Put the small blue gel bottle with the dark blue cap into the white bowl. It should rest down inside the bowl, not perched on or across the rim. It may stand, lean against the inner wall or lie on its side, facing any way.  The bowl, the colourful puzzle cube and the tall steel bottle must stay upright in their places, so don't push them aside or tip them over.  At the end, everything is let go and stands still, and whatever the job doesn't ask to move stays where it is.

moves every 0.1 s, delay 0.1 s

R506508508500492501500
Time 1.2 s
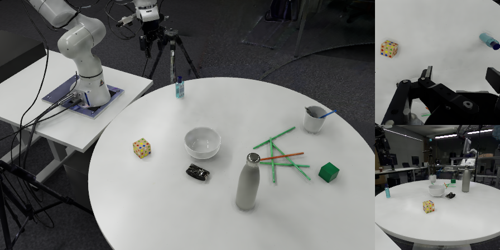C542 R465679560511599488549505587088e343600605

R512516516501485502500
R518523523501478503500
R523528526501475503500
R526530527502474504500
R527531527502474504500
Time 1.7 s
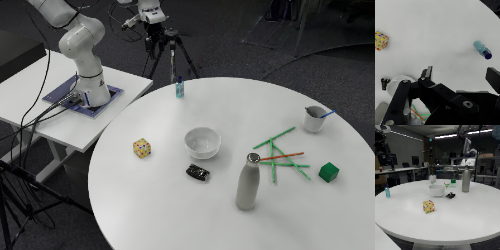C542 R467683566511599489534507594088e344598601

R527531527502473504500
R528530528502473504500
R528529528502473504500
R529528528503473503500
R530528528503473503500
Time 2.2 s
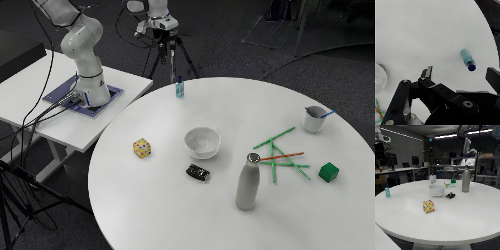C542 R474695576508599493498507600088e356591593

R530528528503473504500
R530530528503474504500
R531530527503474504500
R525522519503481503500
R524522517502482503500
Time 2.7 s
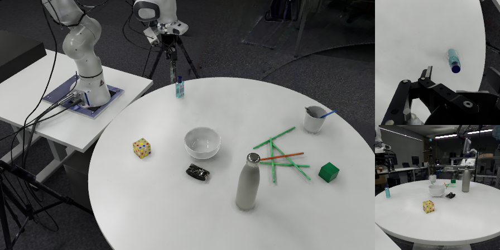C542 R480706586505600497466505594088e370587589

R522520515502483502500
R521519515502484501500
R518514511502488501500
R516514508501489501500
R515512506501490500500
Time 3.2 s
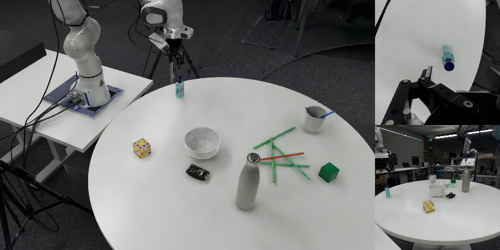C542 R484713590501600499450502587088e382586587

R514512505501491500500
R513511505501491500500
R513511504501492500500
R513510504501492500500
R513510504501492500500
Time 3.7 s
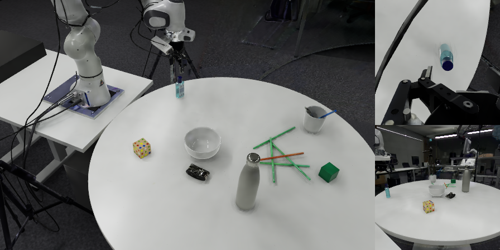C542 R485716592500600499443500582088e386586586

R512508503501493499500
R512505502500495499500
R511503501500497499500
R511501500
R510500500
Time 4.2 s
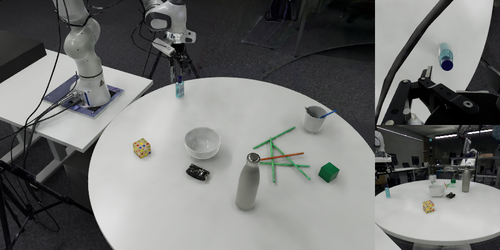C542 R486719593499600500438499578088e390586586

R510500500
R508501499
R506501499
R503501499
hold
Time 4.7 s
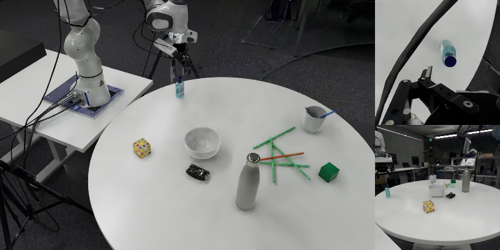C542 R488719593500600500437500577088e391586586

hold
hold
hold
R499512496
R500525492
R499536492
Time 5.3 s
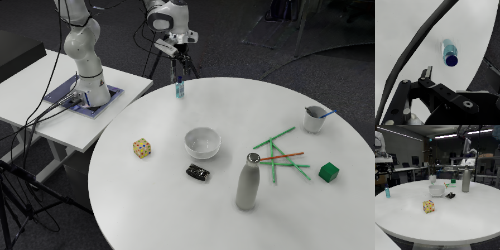C542 R489719593500600500437500577088e392586586

R497540494
R496537496500501501500
R497530496
R497523496
R497518496
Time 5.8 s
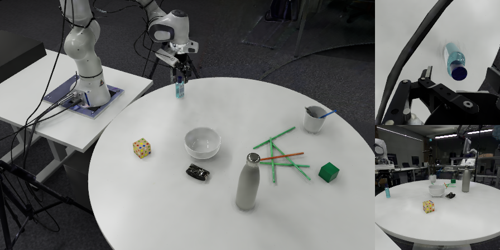C542 R489732592500600500436500577088e403588585

R497511496
R497509497
R497509497
R497510497
R497511497500503500500
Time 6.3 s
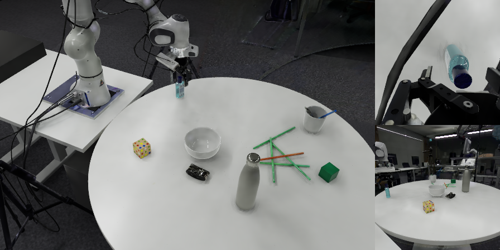C542 R489736592500600500435500576088e408589584

R496511496500503500500
R497508496500503500500
R497505496500503500500
R497502497500503500500
R497500497500503499500
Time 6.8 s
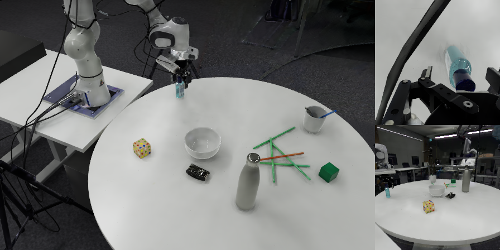C542 R489739591500600500436499577088e410590584

R497500497500503499500
R497500497500503499500
R496500498
R496500499
R497499501
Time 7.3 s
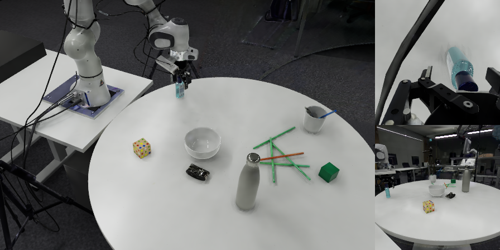C542 R489739590500600500437500578088e410590584

R498499501
R499498501
R499498500
R500497500
R500497499
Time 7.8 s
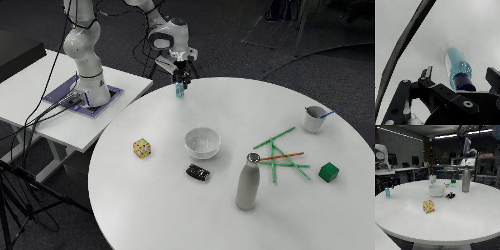C542 R488740591500600501438500578088e410590584

R500498500
R499499500
hold
hold
hold
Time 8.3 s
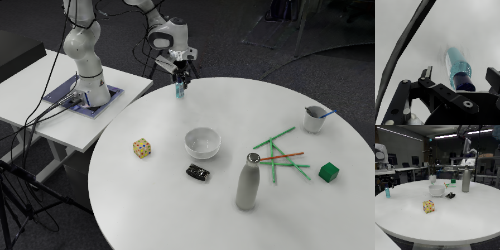C542 R488739591501600500438500578088e410590584

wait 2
R500500500500500501460
R500500500500500501460
R500500500500500501460
R500500500500500501460
R500500500500500501460
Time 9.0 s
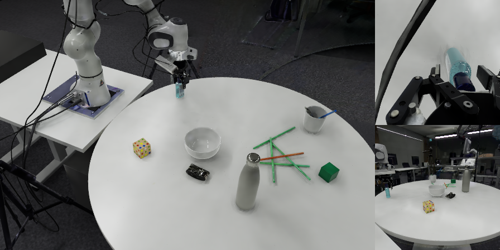C542 R488739591501600500438500578064e410590584

R500500500500500501460
R500500500500500501460
R500500500500500501466
R500500500500500501469
R500500500500500501469
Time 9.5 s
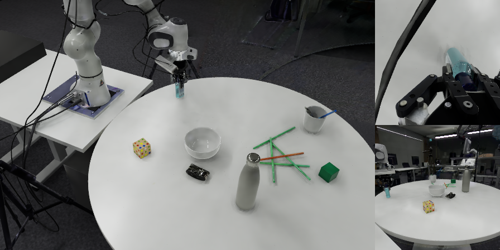C542 R488739591501600500438500578031e410590584

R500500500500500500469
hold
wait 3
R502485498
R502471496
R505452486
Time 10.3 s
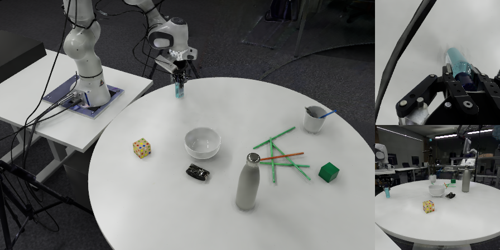C542 R488738591500600500438500578031e408589584

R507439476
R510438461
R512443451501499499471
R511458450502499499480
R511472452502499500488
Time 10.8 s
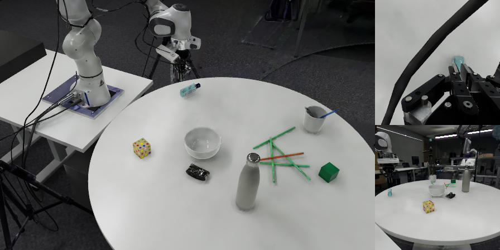C542 R492719579500600498439501579009e396586584

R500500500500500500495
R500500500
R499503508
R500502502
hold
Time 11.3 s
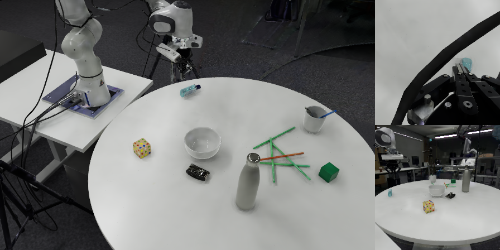C542 R493715572500600499439501579000e393586583

hold
R505504514500501500540
R509507527500501500540
R514514539501501500540
R518521545501501500540
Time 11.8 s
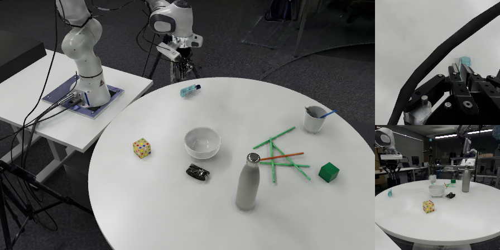C542 R493715574500600498440501580012e393586584

R521526544501502499540
R521536538501502499540
R520543531501502498540
R519547526501502499537
R517552519501502499527
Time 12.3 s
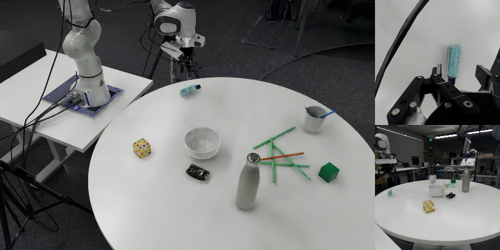C542 R496723589499600498441501581065e402588584

R515553515501502499517
R514552512501502498508
R512541510
R511535509
R511530507
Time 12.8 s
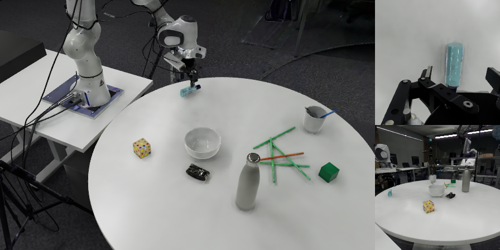C542 R498738592499600499443500582088e415592583

R510527506501501498500
R509525505
R509522504
R509517503
R509515503
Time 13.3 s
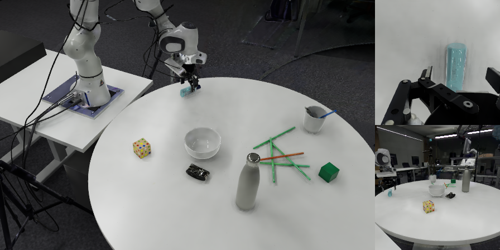C542 R498746594498600500444499583088e423595582

R508514503
R508515503
R507516504
R507516504
R507513503
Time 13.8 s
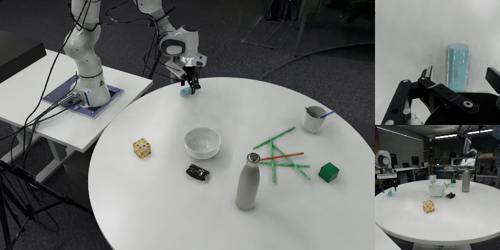C542 R499749594498600500444499583088e425597582

R507510503
R508508503
R507507503
R507506503
R505506502
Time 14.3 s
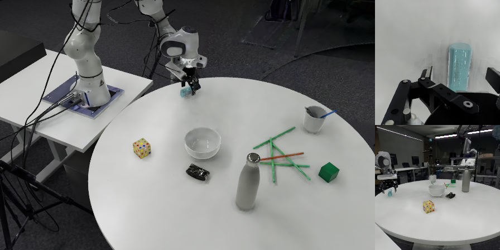C542 R499751594499600500444500583088e427598582

R503505501
R502503500
hold
hold
hold
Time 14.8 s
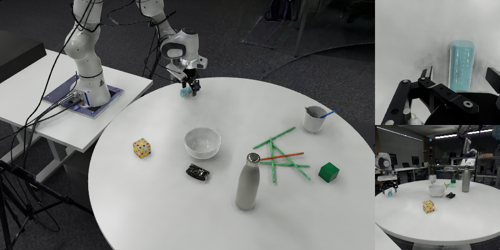C542 R501753594500600500444500583088e429599582

hold
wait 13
R499498500500501500460
R499498500500501500460
R499499500500501500460
R499499500500500500460
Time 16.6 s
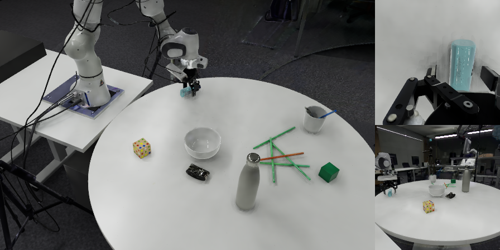C542 R501753594501600500444500583070e429599582

R498499500500500500460
R498500500500500500460
R498500500500500500460
R498500500500500500466
R498500500500500500467
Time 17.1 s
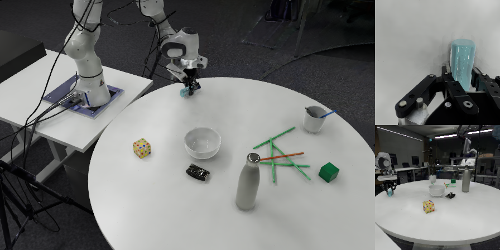C542 R501752594501600500444501583033e429599582

R499500500500500500468
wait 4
R501486499
R501471497
R501459491
R500452486
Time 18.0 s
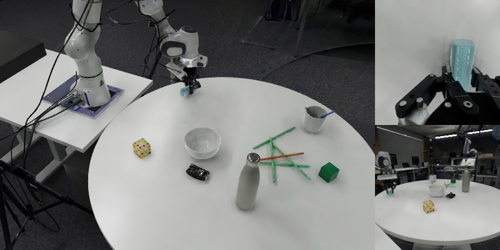C542 R501749594502600499445501583033e426597582

R500448471
R500447459
R500456453
R501465452502499502490
R502474456502499502490
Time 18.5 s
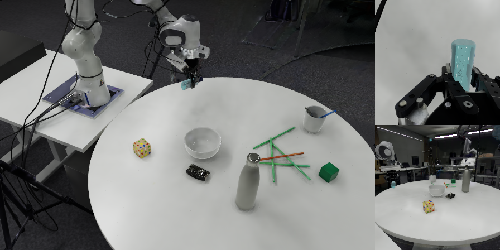C542 R503732582502600498446503584032e414591581

R504481457503498502490
R507484457503498502490
R509486457503498502490
R511487456503498502490
R511488455503498501490
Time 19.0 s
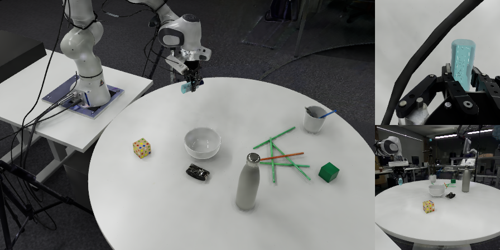C542 R503726565502600498446503584032e409590579

R512490456503498501490
R512492455503498502490
R513495454503498502490
R514497454504498502490
R515500453504498502490
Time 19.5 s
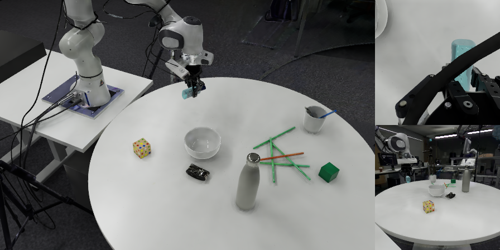C542 R504721548502600497446504584032e409590575

R516501452504498502490
R517502453504498502490
R517503452504498501490
R517503452504498501490
R517504452504498501490
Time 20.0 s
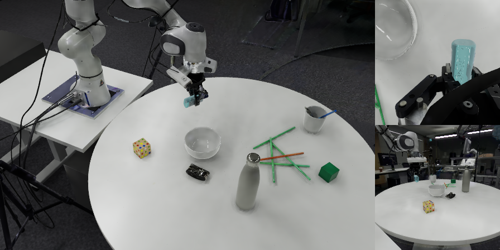C542 R506719530502600497446503584032e413592571

R517504451504498502490
R518505450504498501490
R518506451504498501490
R518508451504498501490
R517509455504498501490
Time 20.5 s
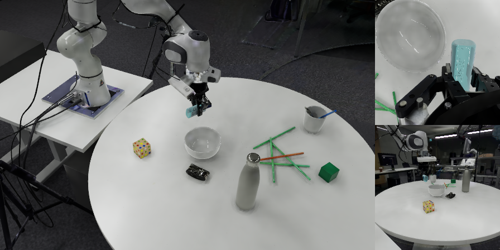C542 R508719514501600497446503584032e417595565

R516509460504498501490
R516509466504498501490
R514508475504498501490
R513509480504498500490
R512510484504498500490
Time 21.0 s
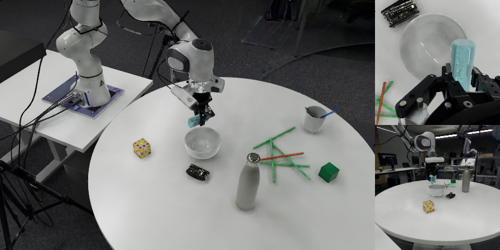C542 R511720500501600497446503584032e423599559

R511511485504498500490
R510511486504498500490
R510511487504498500490
R510510487504498500490
R510510487504498500490
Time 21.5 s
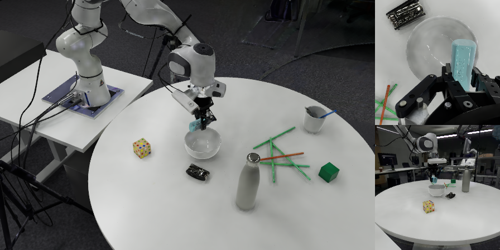C542 R511722496500600497446503584032e425601557

R509509488504498500490
R509508491504498500490
R508507494504498500490
R508506496504498500490
R508505496504498500490
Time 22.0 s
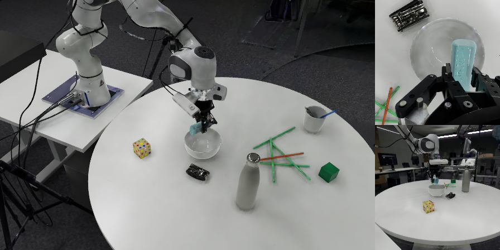C542 R512724493500600497446503584032e426603555

R507504496504498500490
R507504496503499500490
R505503496
R504502498
R502500500
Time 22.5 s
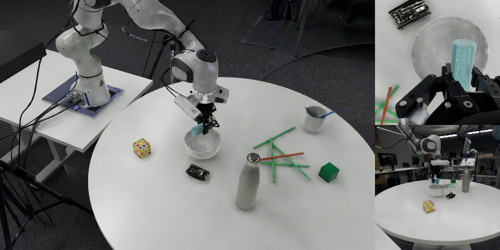C542 R513725493500600500445500583032e428605554

hold
R499498502
R499498502
R499499502
R499499502
R499499502
R499499502
R498499501
R498499501
R498499501
R498499501
R498499501
R498499501
R498499501
R498499501
R498499501
hold
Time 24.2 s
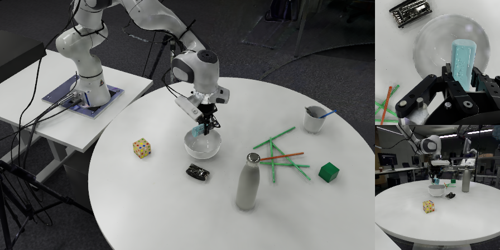C542 R514725492500600501445500583032e428605553

hold
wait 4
R500503498
R499506496
R499508495
R499510494
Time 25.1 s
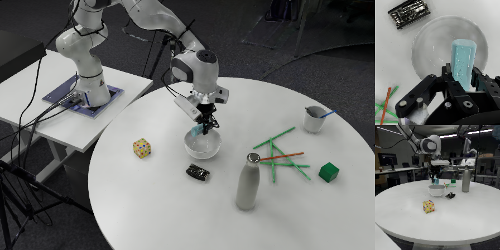C542 R513725493500600501445499584033e428605553

R500511493
R501513492
R502514491
R503516490
R504516490499498498490
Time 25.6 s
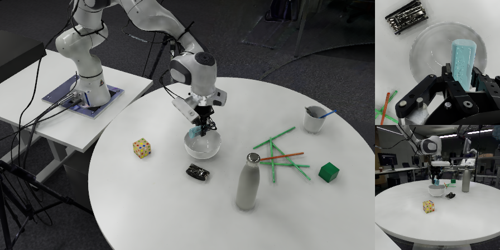C542 R511727492499600502446498584033e428605553

R505517491499498498490
R506517492499498498490
R507517493499497498490
R507518494499497498490
R507518494499497498490
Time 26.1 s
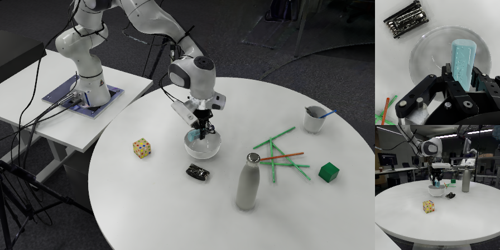C542 R510730491499600502447498585033e429606552

R507518494499497498490
R507518494499497498490
R506518494499497498490
R506518494499497498490
R506518493499497498490
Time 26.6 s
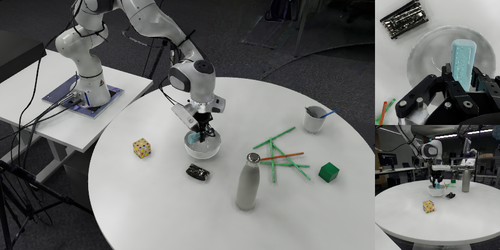C542 R510734491499600501447498584033e430608551

R507518493499497498490
R507518494499497498490
R507518494499498498490
R507518494499498498490
R507518494499498498490
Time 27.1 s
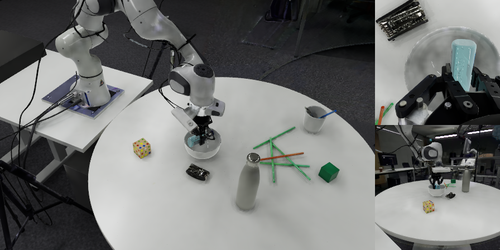C542 R510738490499600501446498584033e431609550

R507518494499498498490
R507518494499498498490
R507518494499497498490
R507518494499497498490
R507518494499497498490
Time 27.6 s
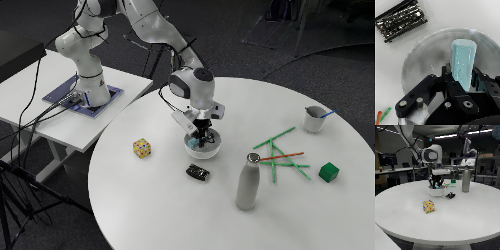C542 R510741490499600501446498584033e432611549

R507518494499498498490
R507518494499498498490
R508518494499498498490
R508518494499498498490
R507517494499498498490
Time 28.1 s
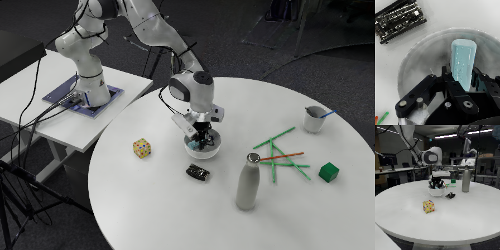C542 R510745490499600501446499584033e434612548

R507518494499498498490
R506519493
R505517493
R504516494
R500500500500500500490
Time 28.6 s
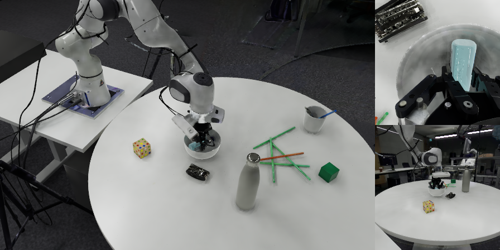C542 R511746490500600500446500584033e434613548

hold
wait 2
R500500500500500500527
R500500500500500500527
R500500500500500500527
R500500500500500500519
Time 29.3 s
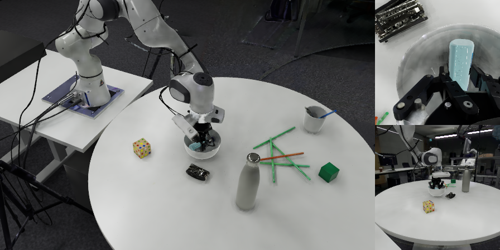C542 R511746490500600500446500584045e434613548

R500500500500500500510
R499500500
R499486500
R499471500
R499450501
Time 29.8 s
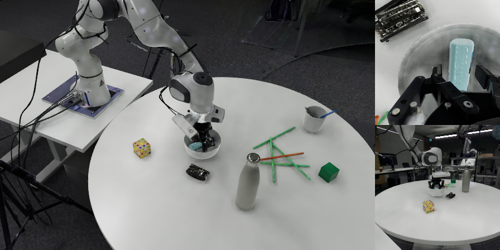C542 R511745490500600500446500584059e433612548

R498434501
R498425501
R497422501
R497445500
R498470498
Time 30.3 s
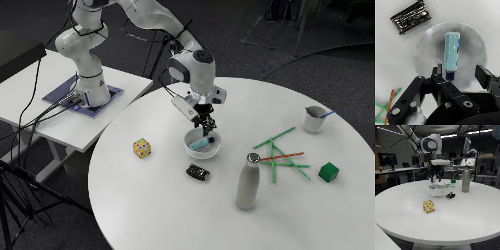C542 R511721491501600501446500584059e426603553

R499492497
R499504496
R500507496
R500506495
R501505495
